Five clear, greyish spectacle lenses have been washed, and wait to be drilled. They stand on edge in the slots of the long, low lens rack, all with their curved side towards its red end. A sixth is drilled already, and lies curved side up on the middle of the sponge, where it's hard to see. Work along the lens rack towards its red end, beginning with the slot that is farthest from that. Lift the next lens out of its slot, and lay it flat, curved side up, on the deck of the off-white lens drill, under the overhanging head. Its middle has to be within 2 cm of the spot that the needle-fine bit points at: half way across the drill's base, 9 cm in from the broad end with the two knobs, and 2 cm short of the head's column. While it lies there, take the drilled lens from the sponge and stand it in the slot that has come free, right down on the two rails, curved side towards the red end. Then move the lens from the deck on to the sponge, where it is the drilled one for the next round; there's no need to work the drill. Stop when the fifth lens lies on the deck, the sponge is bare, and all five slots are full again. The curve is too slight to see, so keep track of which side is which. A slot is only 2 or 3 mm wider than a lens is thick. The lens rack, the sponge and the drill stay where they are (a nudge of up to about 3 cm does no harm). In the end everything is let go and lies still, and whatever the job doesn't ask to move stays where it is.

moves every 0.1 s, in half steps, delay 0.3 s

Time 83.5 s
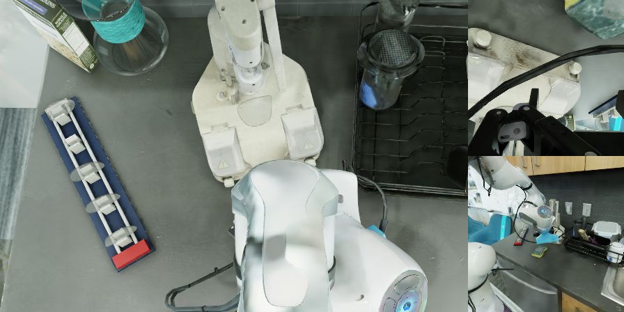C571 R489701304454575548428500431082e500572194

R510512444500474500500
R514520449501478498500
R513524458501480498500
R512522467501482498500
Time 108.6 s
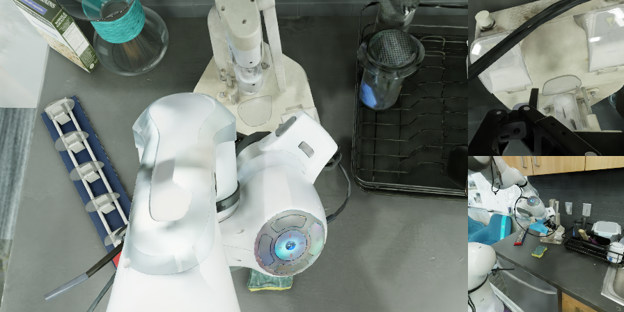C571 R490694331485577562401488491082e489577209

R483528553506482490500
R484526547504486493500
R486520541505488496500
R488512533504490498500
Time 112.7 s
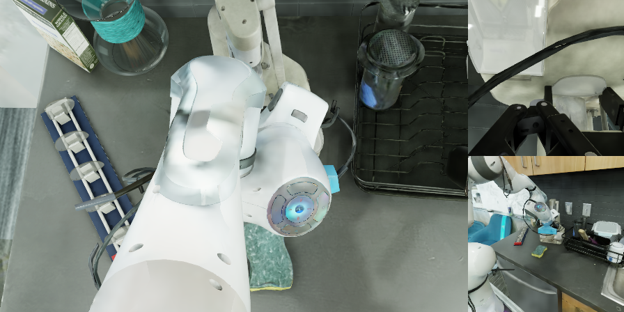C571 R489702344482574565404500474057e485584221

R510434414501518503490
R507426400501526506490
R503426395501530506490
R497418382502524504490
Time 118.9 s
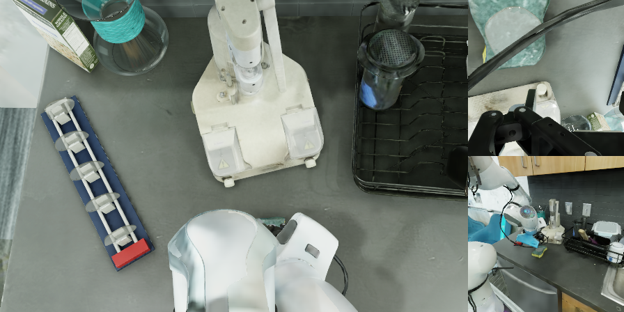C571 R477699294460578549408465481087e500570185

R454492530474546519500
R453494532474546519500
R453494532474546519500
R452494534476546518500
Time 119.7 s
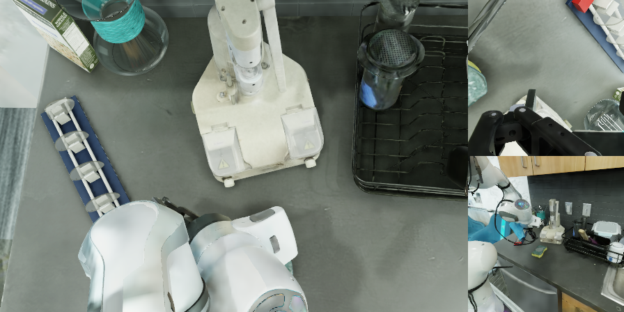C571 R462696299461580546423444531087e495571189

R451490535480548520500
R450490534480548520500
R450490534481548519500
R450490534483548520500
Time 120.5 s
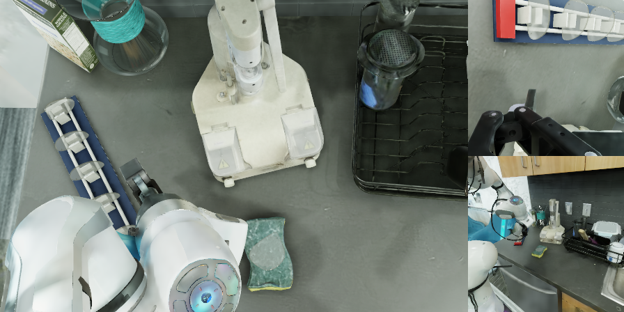C571 R448694306462580547463440571087e489572194

R446492536487550525500
R446492536485550526500
R446492536487550527500
R446492536486552529500
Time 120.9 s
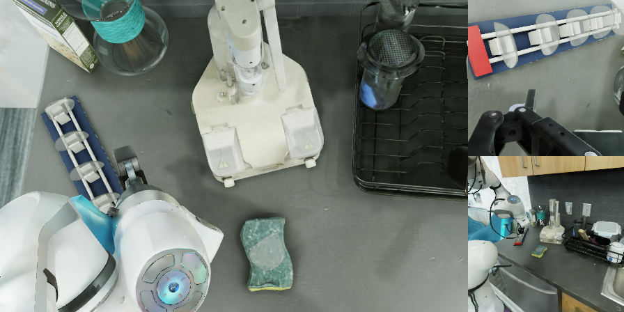C571 R441693309463579548488444582087e485573197

R446492536488552530500
R444494535488550530500
R443496537489550528500
R445498538488550530500
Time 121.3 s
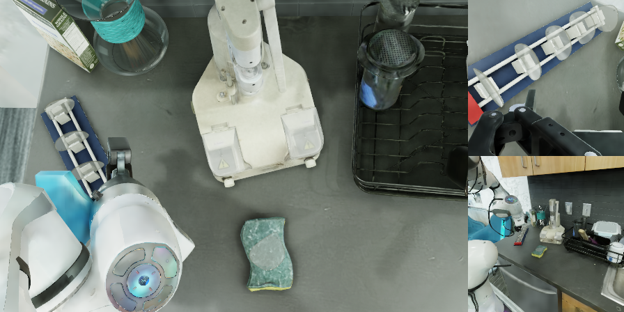C571 R434693312462577551516451586087e481575200

R445500538488550530500
R446504536489550531500
R446508536489550531500
R451516535489546531500
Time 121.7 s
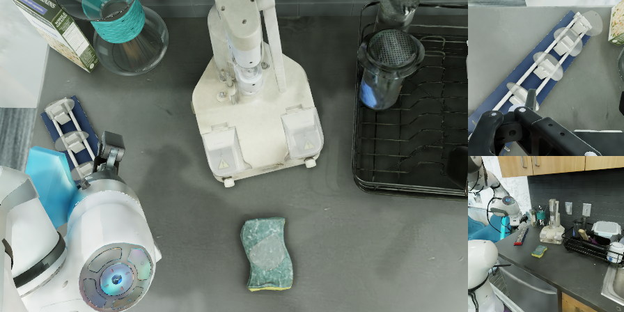C571 R426693316462575554542462582087e477577203

R459522538491544530500
R474534533491544530500
R483542530492542531500
R492552523493538529500
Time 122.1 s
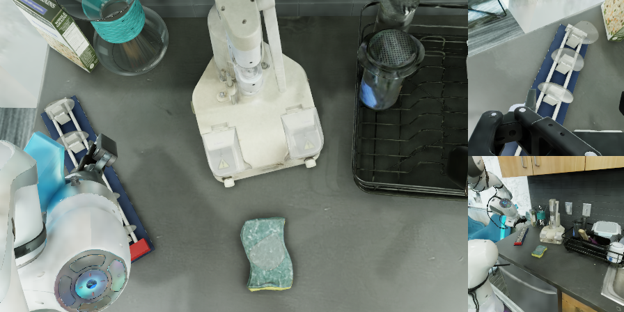C571 R419695318462572558567478571087e471581207

R497556519494532527500
R500544514495522518500
R500538512498516511500
R499532509498510506500e463520498
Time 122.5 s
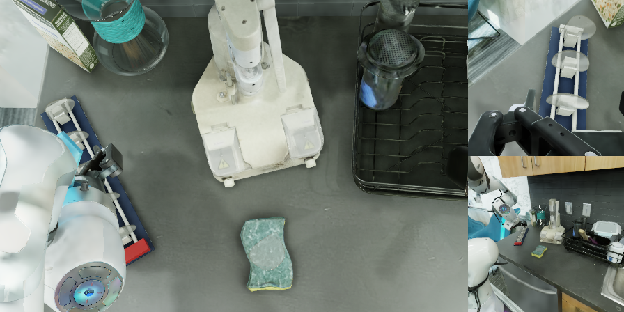C571 R417702320462568563582494556087e465585210

R496526507500508504500
R495520504498506503500
R496520500498504503500
R497518501
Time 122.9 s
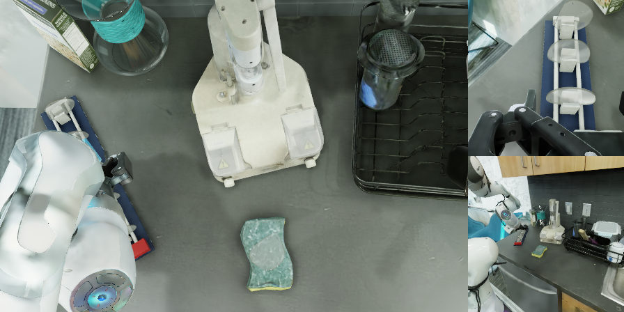C571 R417708322463567564586498552087e461587211

R501516503e469514489
R501516503499506502500e466514486
R498518499
R495522492
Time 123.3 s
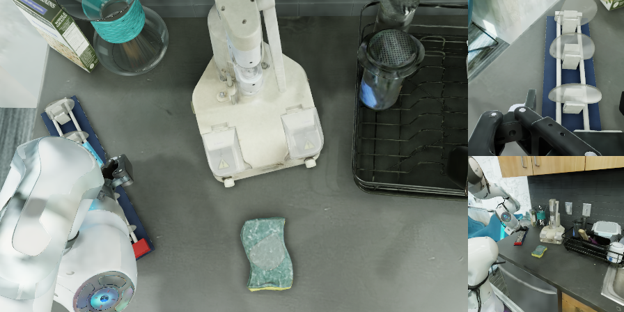C571 R417711322463566565586498552087e458589211

R499516494
R503508499496504502500
R504502500498504503500
R502498501498504503500e489502491
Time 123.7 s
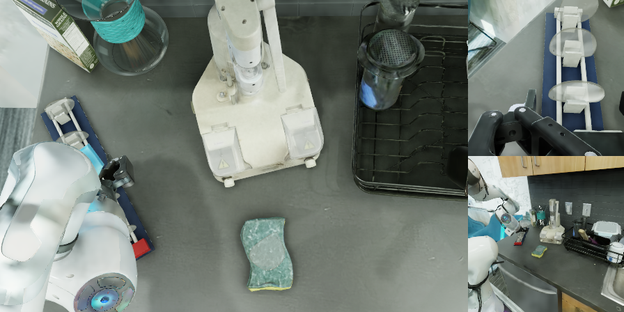C571 R416714322463567565586497551087e455591210

R502498501498504503500
hold
R499504494
R499504494
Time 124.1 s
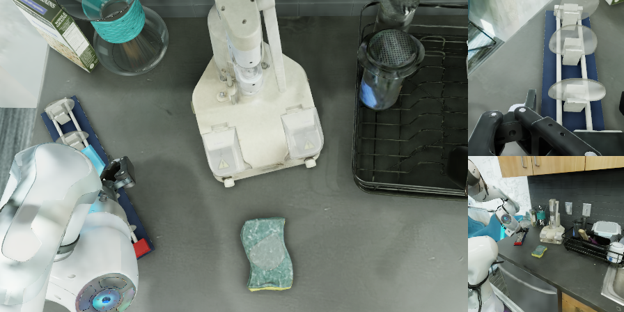C571 R417714322463566565586498550087e454591210

R500504496
hold
hold
hold
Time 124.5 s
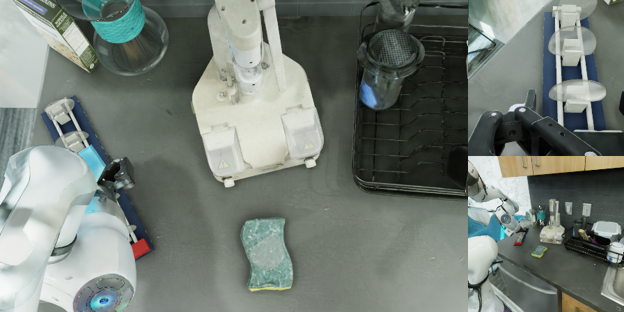C571 R416714322464567565587499549087e453592209

hold
hold
hold
hold
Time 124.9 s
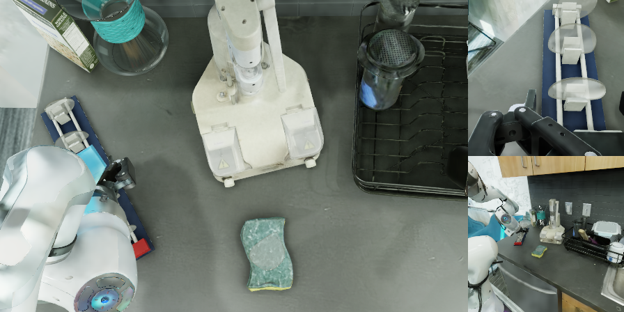C571 R416714322464567565587499550087e453592209

R500498500499500502467
R500498500499500502467
R500496500500500500460
R500496500500500500460
R501496498500500500460
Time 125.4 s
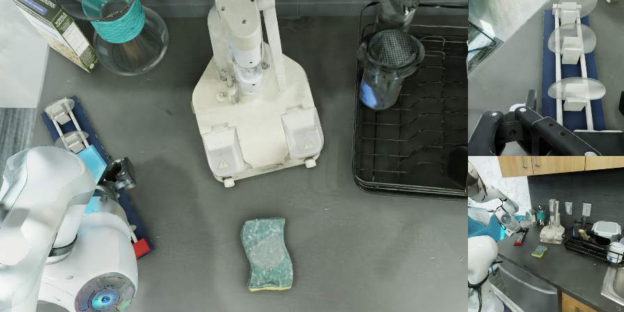C571 R416714322464567565587499550070e453592209

R501496498500500500460e490502489
R501482498500500500460e495494485
R499470497
R501442498501496498490
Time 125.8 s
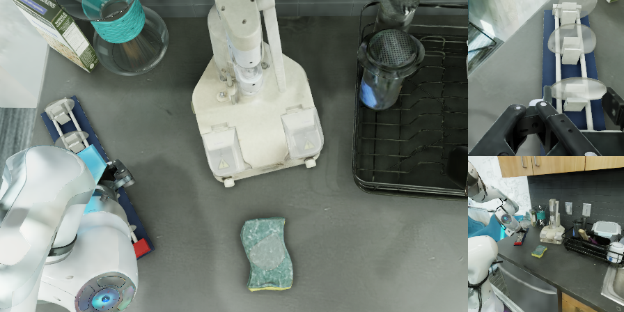C571 R417714322464567565587499550058e452592209

R508418498502494494490
R528416501507484485490
R544422502511474476490
R552444500514468471490
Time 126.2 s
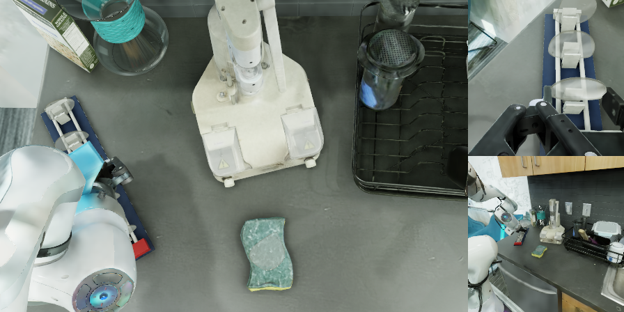C571 R417710322463568564586498552058e454590207

R558462499514464466490
R558472499517460463490
R554476501516458460490
R553476503518458461490
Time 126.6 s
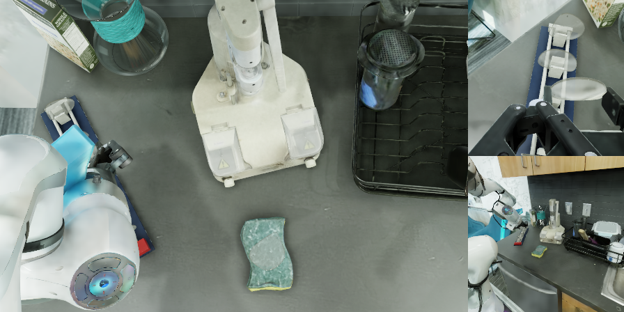C571 R422700324463569563577484562058e460585205

R552474505518458461490
R552474505519458462490
R552472505519458462490
R552472505519458462490
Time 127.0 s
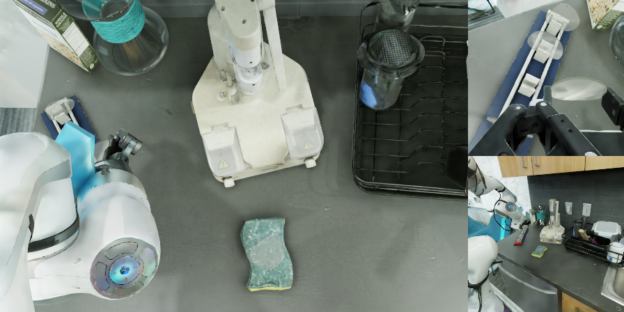C571 R430699324464572560557466575058e464583205

R552472505518458464490
R552472505517456463490
R552474507517456463490
R552474507518456464490
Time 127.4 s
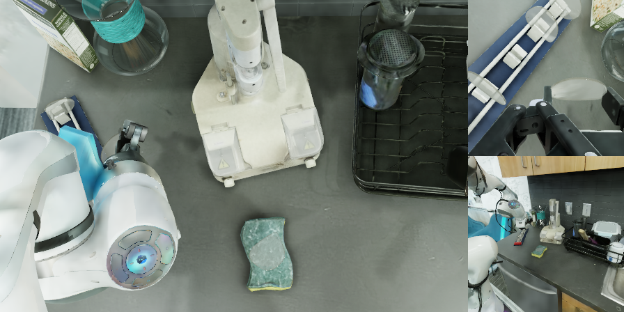C571 R437696325466574559534451581058e467581204

R552476507518456464490
R552476507518456464490
R550476508518456464490
R550476508518456464490
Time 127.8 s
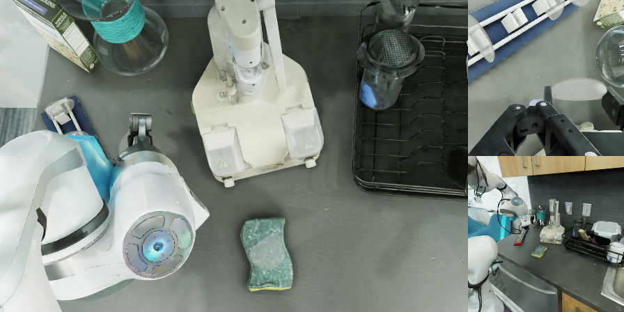C571 R445695327469576557506442581058e470580204

R551478509518456464490
R551478509518456464490
R553478510518454464490
R553478510518454464490
